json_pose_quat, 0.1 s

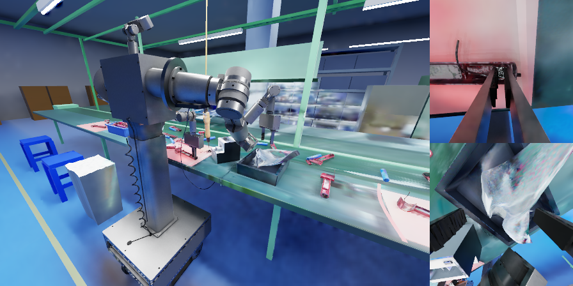R 419 -542 184, -7 -3 -100, -68 -73 7, 96. L 241 -80 28, 0 0 -100, -16 -99 0, 8. Camera -570 -795 518, 78 52 -34, 55 -84 0
{"right": {"position": [0.419, -0.542, 0.184], "rotation": [0.026, 0.930, -0.366, -0.028], "gripper": 0.096}, "left": {"position": [0.241, -0.080, 0.028], "rotation": [0.001, 0.997, -0.082, -0.002], "gripper": 0.008}}

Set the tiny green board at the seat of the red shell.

{"left": {"position": [0.241, -0.080, 0.026], "rotation": [0.001, 0.996, -0.086, -0.002], "gripper": 0.023}}
